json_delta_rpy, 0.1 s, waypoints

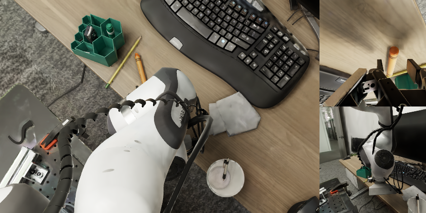R 551 74 33, 34 56 -76, -85 53 1, 43. Camera 408 -121 1052, 13 13 -98, 71 -70 0

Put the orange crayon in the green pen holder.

{"arm": {"position": {"x": 1.4, "y": -1.4, "z": -10.0}, "rotation": {"roll": -0.4, "pitch": -0.4, "yaw": -0.1}}}
